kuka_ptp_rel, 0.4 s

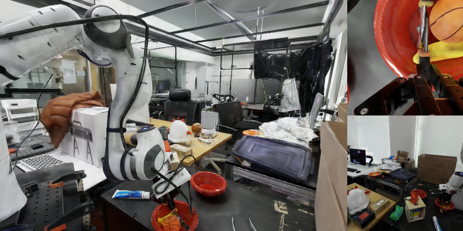R joints 6 56 -22 -128 -45 205 -42, 499 -68 61, 27 -3 -96, -95 14 -27, 16. Camera 173 -567 551, 56 81 -20, 82 -57 -1

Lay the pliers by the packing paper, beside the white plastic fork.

PTP_REL {A1 0.05, A2 -6.56, A3 -0.90, A4 -3.79, A5 -1.08, A6 -1.18, A7 -0.10}
GRIP(0.1)
